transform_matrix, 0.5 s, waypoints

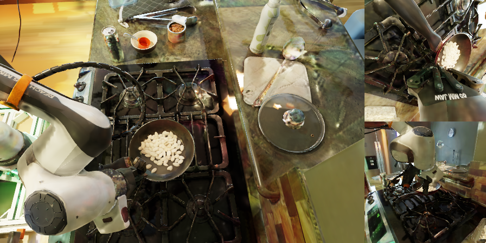R 454 -135 127, 27 37 -89, 52 72 46, 4. Camera 559 -309 798, 3 46 -89, 100 -5 0
matrix: -0.811 0.517 0.275 0.454 0.585 0.720 0.373 -0.135 -0.005 0.463 -0.886 0.127; gripper: 0.004

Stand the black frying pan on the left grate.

matrix: -0.813 0.514 0.275 0.458 0.583 0.722 0.373 -0.133 -0.006 0.463 -0.886 0.133; gripper: 0.000
